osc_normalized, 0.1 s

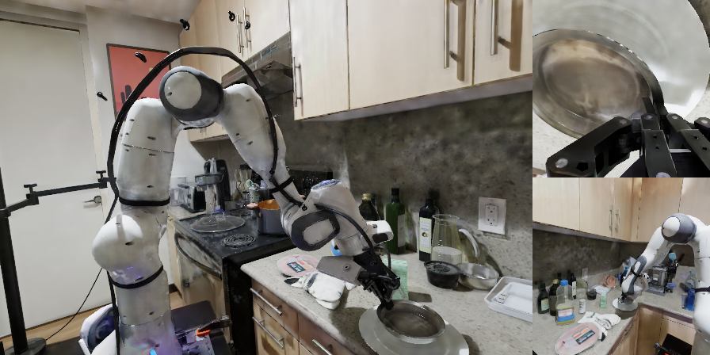R 549 -216 10, 39 -17 -91, 0 98 -19, 5. Camera 32 -665 411, 41 90 -11, 90 -42 -6

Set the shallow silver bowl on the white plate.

[0.000, 0.001, -0.022, 0.000, 0.000, 0.000, 0.99]
